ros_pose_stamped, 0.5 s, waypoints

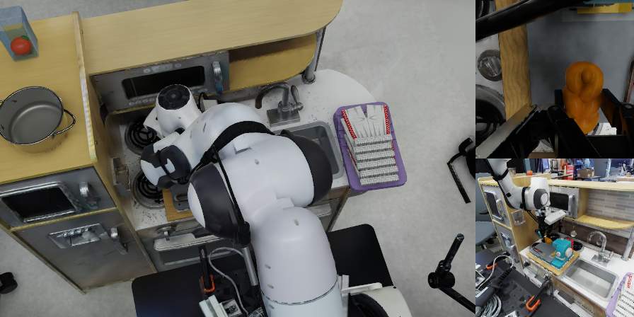R 604 144 121, 2 -1 -100, -100 -5 -2, 40. Camera -21 131 1462, 41 -8 -91, -19 -98 0
pose: {position: {x: 0.6044, y: 0.1438, z: 0.1213}, orientation: {x: -0.725, y: 0.689, z: -0.009, w: 0.002}}
gripper: {position: 0.0399}

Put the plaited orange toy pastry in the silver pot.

pose: {position: {x: 0.5685, y: 0.1551, z: 0.3510}, orientation: {x: -0.622, y: 0.783, z: 0.002, w: 0.000}}
gripper: {position: 0.0000}
